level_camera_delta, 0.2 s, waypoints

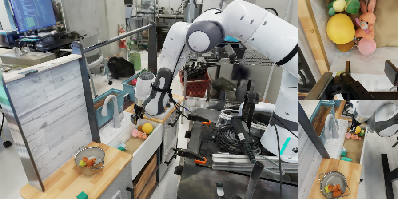R -64 686 1042, -14 93 33, -56 19 -81, 59. Camera 715, 0 47 89, 100 0 0

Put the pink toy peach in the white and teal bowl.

R494514497501500500499
